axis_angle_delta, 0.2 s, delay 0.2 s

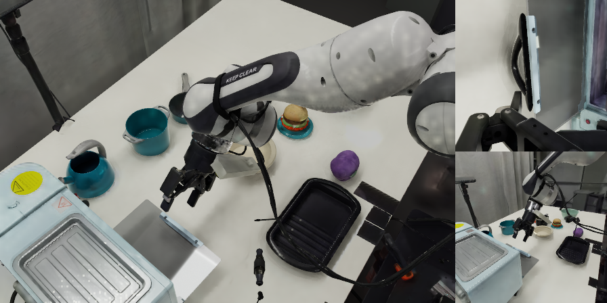R 628 122 105, 8 64 -77, 13 76 64, 88. Camera 234 477 947, 37 -51 -78, -81 -58 0

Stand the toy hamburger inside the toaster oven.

position: -2.2 -7.2 5.3; rotation: 0.25 0.56 -0.79 16.9
